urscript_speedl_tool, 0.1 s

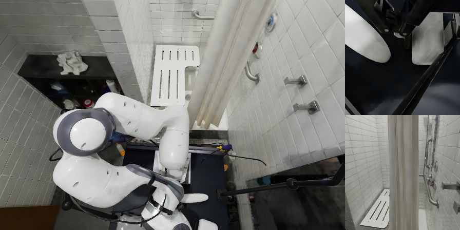R -16 952 -48, -13 98 15, -75 0 -66, 47. Camera 1390, 0 89 46, 100 0 0

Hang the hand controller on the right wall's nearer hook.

speedl(in_tool([-0.003, 0.002, 0.000, 0.03, 0.03, 0.01]), a=5)
rq_move(238)
